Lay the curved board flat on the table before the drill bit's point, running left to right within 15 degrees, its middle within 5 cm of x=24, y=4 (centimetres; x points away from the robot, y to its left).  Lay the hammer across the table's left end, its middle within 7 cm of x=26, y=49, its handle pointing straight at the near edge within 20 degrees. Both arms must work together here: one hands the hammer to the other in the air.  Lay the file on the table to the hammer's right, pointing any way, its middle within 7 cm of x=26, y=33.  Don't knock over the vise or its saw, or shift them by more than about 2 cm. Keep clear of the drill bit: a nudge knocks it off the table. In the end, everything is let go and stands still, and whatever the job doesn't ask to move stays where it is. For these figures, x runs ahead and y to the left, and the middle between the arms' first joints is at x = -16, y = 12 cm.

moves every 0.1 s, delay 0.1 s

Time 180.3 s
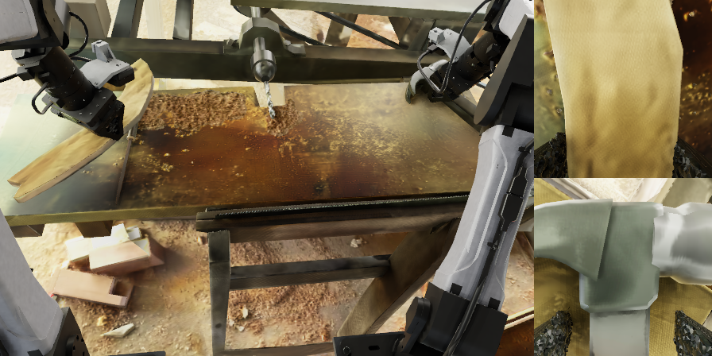C555 R598641407491594534581487558064 L433630362514598517585497447061

L537485495504518499490
L540485494504519499490
L541485494504519499490
L537485495504518499490
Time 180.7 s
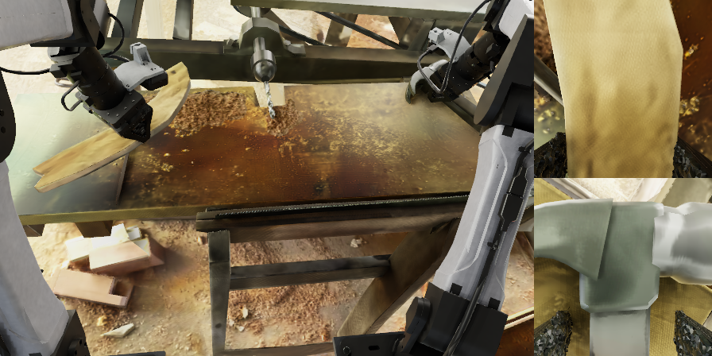C555 R598641407491594533581488558064 L448630362517598513572497431061

L539485496504519498490
L540486497504519498490
L536486499505517498490
L539486501505518498490
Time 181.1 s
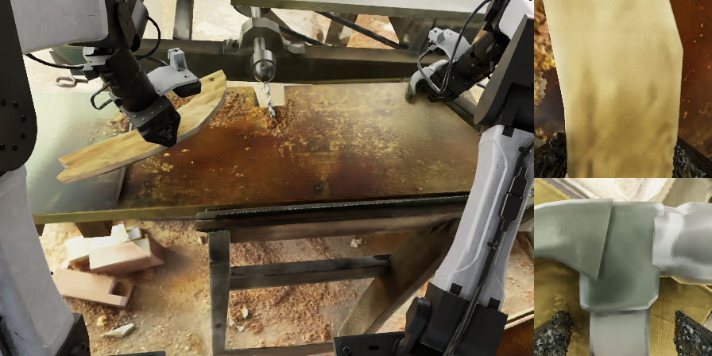C555 R598641407491594533581488558064 L461629360519598511558497419061

L540488501504519498490
L536490502503518498490
L539494501502519498490
L540498498500519498490
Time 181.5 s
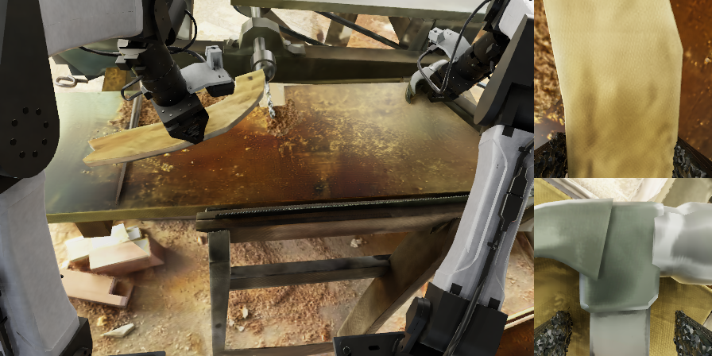C555 R598641407491594533581488558064 L472626362522597510545500411061

L536499497500518498490
L539498498500519498490
L540498498500519498490
L537498499500518498490
